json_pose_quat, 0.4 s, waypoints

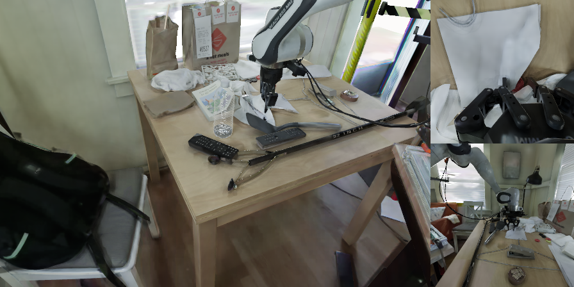R 496 -434 21, -2 0 -100, -37 93 1, 44. Camera 476 466 557, 18 -75 -63, -97 -25 2
{"arm": {"position": [0.496, -0.434, 0.021], "rotation": [0.008, 0.189, -0.982, -0.001], "gripper": 0.044}}

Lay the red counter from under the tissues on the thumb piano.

{"arm": {"position": [0.502, -0.431, 0.013], "rotation": [0.002, 0.190, -0.982, -0.004]}}
